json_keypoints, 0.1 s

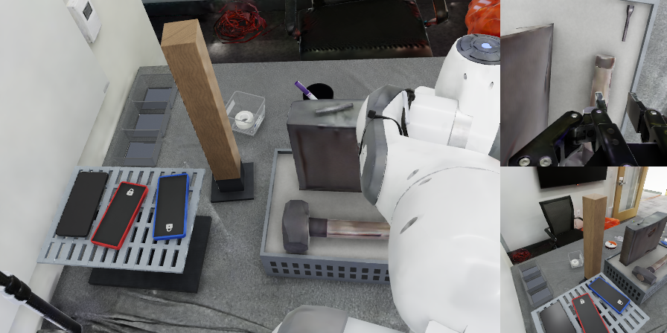R 468 -143 293, 3 4 -100, -100 -9 -3, 28. Camera -10 4 1066, 55 21 -81, 13 -98 -16
{"arm": {"points": [464.6, -147.0, 412.9, 491.4, -140.7, 293.7, 443.7, -145.0, 292.3]}}

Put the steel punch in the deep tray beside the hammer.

{"arm": {"points": [488.2, -99.0, 484.1, 510.7, -95.9, 363.9, 463.7, -101.1, 364.3]}}
